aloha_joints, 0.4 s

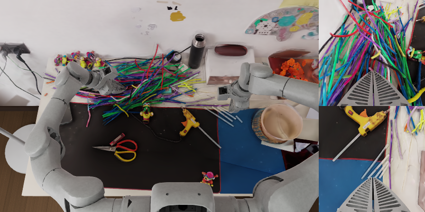R joints 60 -57 -130 -113 30 -45 52, 457 -270 98, -1 0 -100, 100 1 -1, 0. L joints 5 51 52 -70 -16 23 -62, 602 235 30, 21 -50 -84, -92 -39 0, 0. Camera -15 40 1256, 39 1 -92, 0 -100 -1
[0.090, 0.891, 0.912, -1.219, -0.281, 0.398, -1.077, 0.00, 1.040, -0.992, -2.275, -1.972, 0.516, -0.782, 0.915, 0.00]

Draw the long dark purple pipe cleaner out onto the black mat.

[0.090, 0.890, 0.915, -1.218, -0.278, 0.400, -1.077, 0.00, 0.952, -0.900, -2.263, -1.693, 0.461, -0.572, 0.960, 0.17]
